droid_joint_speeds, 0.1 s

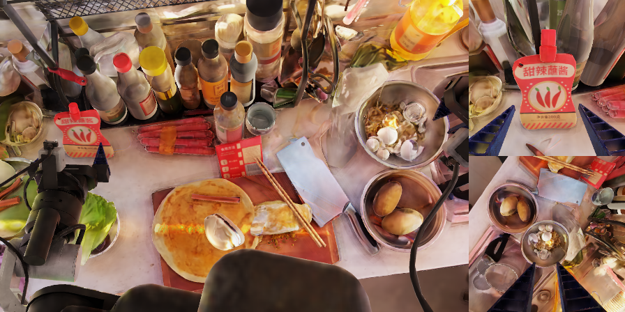R joints -117 -79 101 -80 -124 83 144, 424 -278 323, -5 19 -98, 50 85 14, 32. L joints 35 22 11 -128 18 26 80, 317 401 100, 87 15 -47, 16 -99 -3, 93. Camera 137 27 1096, 21 4 -98, 18 -98 0

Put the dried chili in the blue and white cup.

[0.00, 0.00, 0.00, 0.00, 0.00, 0.00, 0.00, 0.69, -0.16, -0.19, 0.12, -0.21, -0.05, 0.80, -0.23, 0.49]
